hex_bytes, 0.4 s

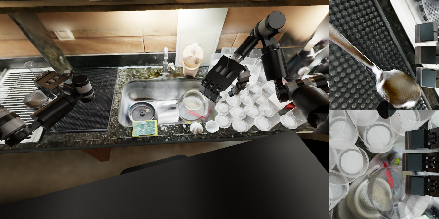R 292 552 436, 37 91 20, 92 -38 3, 34, tips -111 -65 131, -103 -105 130, -78 -122 131, -57 -142 123. L -581 654 560, 3 100 2, -98 3 -20, 48, tips -112 62 133, -114 118 128, -88 136 126, -64 154 122. Base. Head -14 57. Camera 675, 0 84 54, 100 0 0

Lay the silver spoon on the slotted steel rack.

800800800800800800B688008008008008008008008008008008008007FA7AA83F8187ED7FED1480D8607B68CA6FF79A8CA6EF7A88C26E47A2800800808800800
